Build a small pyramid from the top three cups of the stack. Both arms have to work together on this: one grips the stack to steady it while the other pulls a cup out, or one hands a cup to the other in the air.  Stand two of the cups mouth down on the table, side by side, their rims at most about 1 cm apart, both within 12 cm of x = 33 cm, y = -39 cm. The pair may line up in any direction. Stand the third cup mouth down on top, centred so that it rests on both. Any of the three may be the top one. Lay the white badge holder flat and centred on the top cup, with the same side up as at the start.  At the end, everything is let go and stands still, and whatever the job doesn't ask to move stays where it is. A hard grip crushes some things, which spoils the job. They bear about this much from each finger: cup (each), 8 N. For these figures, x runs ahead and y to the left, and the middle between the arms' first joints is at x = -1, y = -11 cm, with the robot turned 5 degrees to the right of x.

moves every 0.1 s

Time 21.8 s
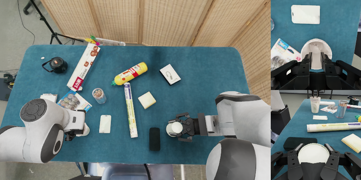C568 R540695278410544502500497600046e553564235 L431688278500600501500501400019e424548190

R502515501 L501506500
R502514502 L501504501
R503512503 L501503501
R503512503 L501503501
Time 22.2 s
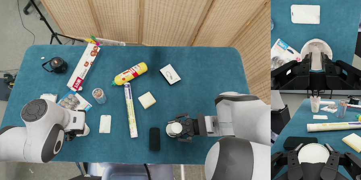C568 R540696278410544502501497600046e553565236 L431689278500600500500500400019e424548191

R503511503 L501503500
R502509502 L501502500
R501506502 L501502500
hold
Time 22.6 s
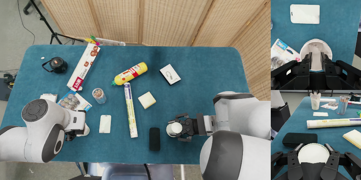C568 R541700278410545501500498600046e553567239 L431690277500600500500500400019e424548192

R499497500
R499496500
R499496499 L501499501
R500497499 L501499502
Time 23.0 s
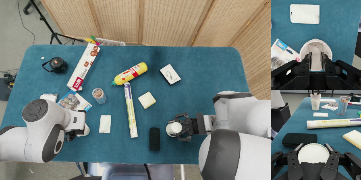C568 R541700279410544500499498600046e552568240 L431690277500600500500500400019e424548192

R500497499 L501499502
R500497499 L501499501
R500497499
R500497499
R501498499
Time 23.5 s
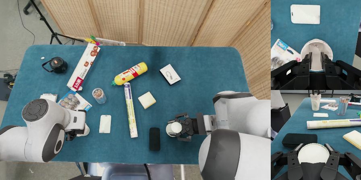C568 R541700279410544500499498600046e552568240 L431690278500600500500500400019e424548192

R501498499500500500530 L501500500500499500527
R500498499500500500530 L501500500500499500527
R500498499500500500528 L500500500500499500526
R499498499500500500517 L500500500500499500514
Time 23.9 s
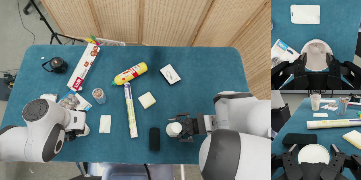C568 R541699279410544500500498600070e553568240 L431690278500600500499500400042e424548192

R499498499500500500506
R499498499
R499498499
R499498499
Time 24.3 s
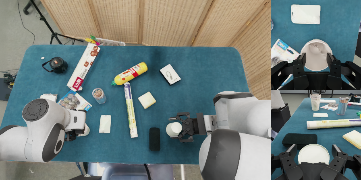C568 R541699279410544500500498600076e553568240 L431690278500600500500500400046e424548192

R499498499
R499498499
hold
hold
R503492499
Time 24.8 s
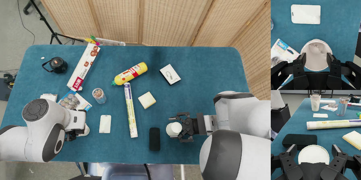C568 R541699279410543501500498600076e553567239 L431690278500600500500500400046e424548192

R507485499
R517463500501499500500 L500498500
R525443499502498500500 L500495501
R526431505519491501500 L500488502
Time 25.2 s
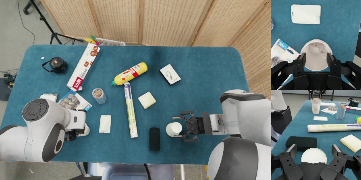C568 R545690279410543501498494600076e555563233 L431689278500600500500500400046e424548192

R524427510536485503500 L500480503
R516438513552479504500 L500470502
R510453514560475504500 L500461501
R506468514564473503500 L499447499
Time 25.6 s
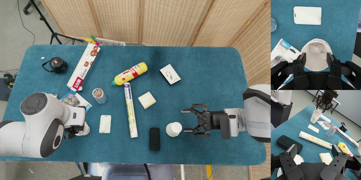C568 R550670283407537506483444581076e559556220 L432684280500600498500498400046e424549189

R503478514565471502500 L499436497
R500484516566472502500 L500426496
R498486518567473502500 L502420495
R496488520568475502500 L520426498503500496500
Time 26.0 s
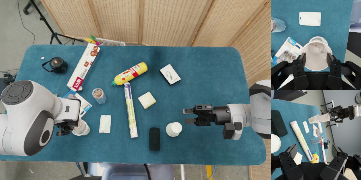C568 R549663285405532505469407518076e560555218 L432666281500600498501498400046e423551176

R495491522569477503500 L539435502502500492500
R493494524569478504500 L564455507502501487500
R492496525569479505500 L582472510501501484500
R490500526569480506500 L591484512500501483500
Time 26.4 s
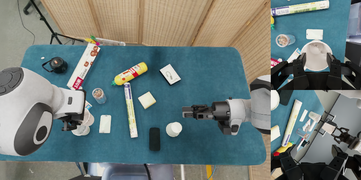C568 R546658289404527504476421444076e560556219 L449652284511599502501501400046e422553171

R490504526568481506500 L593490514499501482500
R490509526566482506500 L592492519499501482500
R489511526563482506500 L591493522498501482500
R492512523549486505500 L591492524498501482500
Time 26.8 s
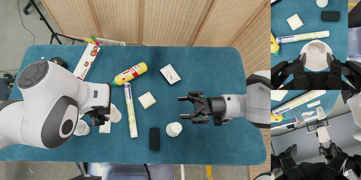C568 R542656293402521502493476403076e561557223 L476649288528596501500501400046e421550180

R494512521536489505500 L592491524499501482500
R498511517520494504500 L593490524499501482500
R500511514510497503500 L593489523500501482500
R502510512504499502500 L588488522500501483500
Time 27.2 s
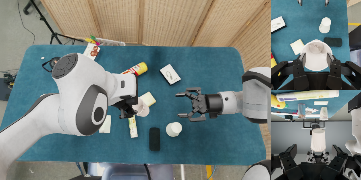C568 R541657295402519500499499400076e561559226 L499647293542591500502499400046e425548192

R502510511 L583488522501502484500
R501510511 L564490519502503487500
R501510511 L548491516502503489500
R501510509 L528492511502503493500
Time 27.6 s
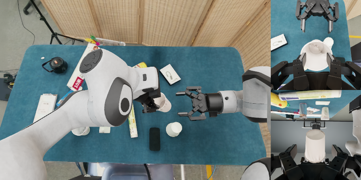C568 R541657297402518501499501400076e561560227 L522646297554584499502497400046e431549204

R501510506 L514492506503502495500
R500508503 L507491503503502496500
R500504501 L505490500503502496500
L504490499503503497500
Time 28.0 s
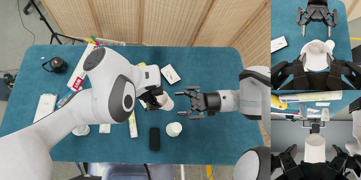C568 R541660298401517500500500400076e562562231 L523647299555583499503497400046e432549206

R500496499 L504491499503503497500
R500495499 L503492499503502498500
R500496498 L501493499502501498500
R499496498 L499495499
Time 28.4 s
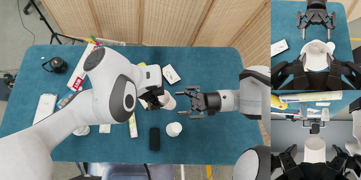C568 R542660299401517500500500400076e562562231 L525645299557582500500499400046e432549206

R499497498 L497496498
R499497498 L497497498
R499497498 L497498497
R499497498 L498500497
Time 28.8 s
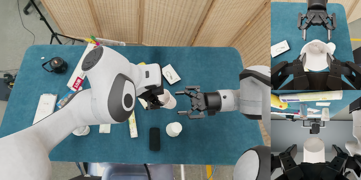C568 R542660299401517500500501400076e562562231 L525644300558582500500500400046e432549206

R499497498 L498502496
R499499497 L498502496
R499500497 L498502497
R499501497 L499501498
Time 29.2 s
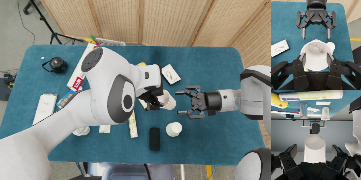C568 R541659298401517500500501400076e562562230 L524644299557582500500500400046e432549205

R500502498
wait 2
R501501501
R501501501
hold
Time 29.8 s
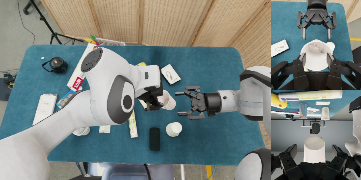C568 R541659298401517500500501400076e562561230 L524644299557582500500500400046e432549205

R498501501
R494502500
R485503499
R475504499
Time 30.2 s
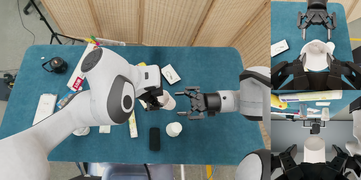C568 R540660298402517500500500400076e561561229 L524644299557582500500500400046e432549205

R466505499
R461505499
R465504500
R471503500
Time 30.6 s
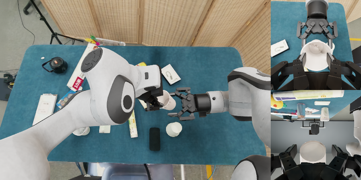C568 R531662297402518499501500400076e559560228 L524644298557582500500500400046e432549205

R480501501
R487500502
R492499503
R494499503
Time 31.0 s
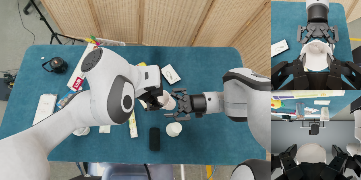C568 R528662297402518499501500400076e558560228 L524644298557582500500500400046e432549205

R495499503
R495499503
R495499504
R495499504
R495500503500500501472
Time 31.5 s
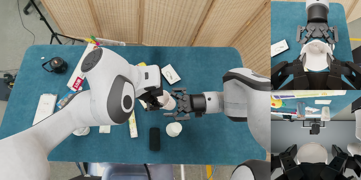C568 R527662297402517500500500400075e558560228 L524644298557582500500500400046e432549205

R496500501500500501472
R498501501500500500474
R500501500500500500488
hold
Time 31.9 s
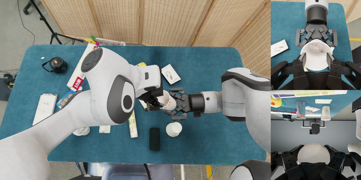C568 R526662297401517500500500400048e557560228 L524644298557582500500500400046e432549205

hold
hold
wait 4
L500500502500500500474
L500500502500500500474
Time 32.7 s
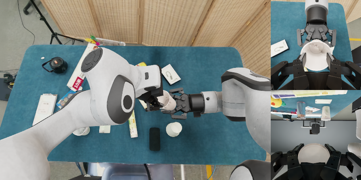C568 R526662297402517500500500400048e557560228 L524644298558582500500500400038e432549205

L500500502500500500475
L499501501500500501489
hold
L499502500
R500500500 L500500500500500500500
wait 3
L495493500
L491487500
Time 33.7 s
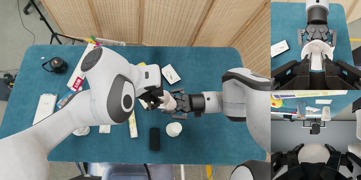C568 R527662298402517500500500400048e558560228 L525644299558582500500500400020e432549205

R503500499494501500500 L472478497500500502500
R506500497489503499500 L453470492500500505500
R514501494473507498500 L432484484500500511500
R521501490460510496500 L418502476500500516500
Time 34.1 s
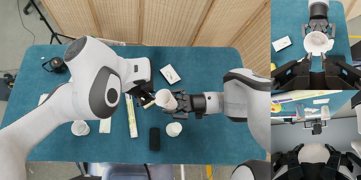C568 R529662297402518502496484401048e558559227 L513638300554584500500500400020e428548199

R526502486447513495500 L411520469500500520500
R529501484441514494500 L410531465499500522500
R529501482437516494500 L412535465499499522500
R528502482436517494500 L413534466500499522500
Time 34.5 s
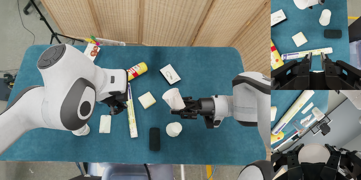C568 R537663294403522503482431430048e560559226 L487646293534594499500499400020e423549189

R527504482435518493500 L413533468500499521500
R526507482435518493500 L413531468500500521500
R525510482435519493500 L415534469501500520500
R525512482436519493500 L417537470501500519500
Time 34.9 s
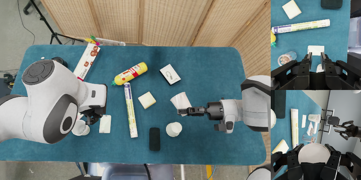C568 R545665290404528503472405486048e561558224 L464655288517599499500499400020e422550181

R524516482436521493500 L423546471501500516500
R523520482436522493500 L428553474502500513500
R522525482436523493500 L438560479502501509500
R520529483437524493500 L445563481502502505500
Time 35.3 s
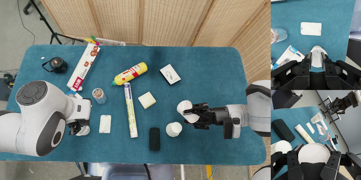C568 R553671285406535504475425561048e562558224 L441671280502600499503499400020e424550178

R520533483437524493500 L460552487501503503500
R520537483436524493500 L471543491500504502500
R519549485444521494500 L484527497500504501500
R517560487452517494500 L492516501500504501500
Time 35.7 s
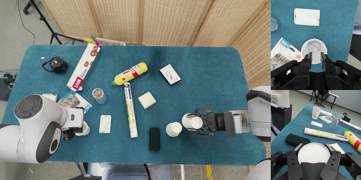C568 R558679280409540504494476597048e563560226 L432682277501600499504499400020e424549183

R511558491469510495500 L496509502500504501500
R508551496481504497500 L497505502501504501500
R505534503491502498500 L497504502501504501500
R504521509496501498500 L497504502501504501500
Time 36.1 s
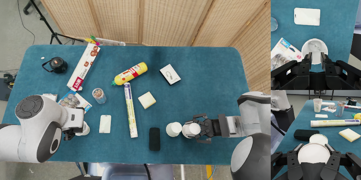C568 R560692276409542500499497600048e564565235 L432682278500600500502500400020e424549184

R502511512 L497505501500503501500
R502505512 L497505500
R501504512 L498504499
R501505510 L499502499
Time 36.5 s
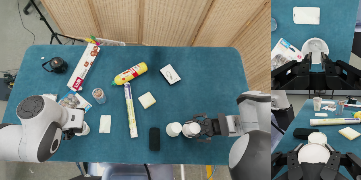C568 R560693277410543500499498600048e564566236 L431684278500600500500500400020e424549185

R500505508
R500506505
R500505503
R500504501
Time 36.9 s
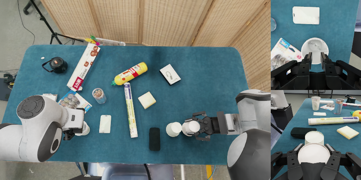C568 R560694279410544501500498600048e564567237 L431684278500600499500499400020e424549186

R501502500
hold
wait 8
R500503499 L501504501
R500507499 L501509502
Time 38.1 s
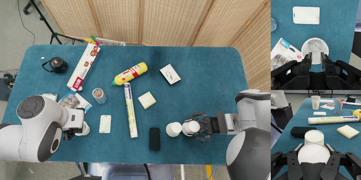C568 R560694279410544500500498600048e564568238 L431684278500600500500500400020e424549186

R501512499 L501515502
R501516499 L502522502
R500517499 L502523501
R500516499 L502522501
